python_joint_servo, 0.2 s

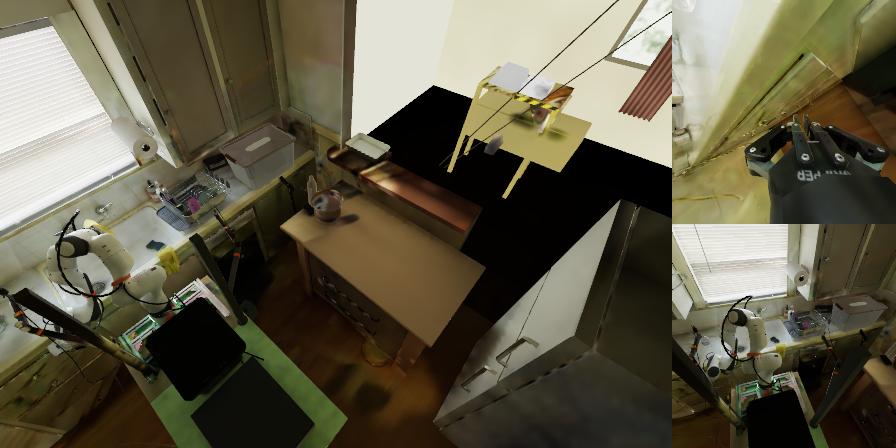R joints -2 40 63 -146 -127 135 22, 198 449 -56, 42 38 -82, -49 -67 -56, 9. Camera -1226 -92 1649, 43 -48 -77, -74 -67 0
arm.servo_j([-0.036, 0.703, 1.094, -2.556, -2.212, 2.349, 0.388])
arm.gripper.move(0.009)

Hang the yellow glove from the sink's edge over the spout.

arm.servo_j([-0.243, 0.602, 1.231, -2.627, -2.108, 2.518, 0.421])
arm.gripper.move(0.008)
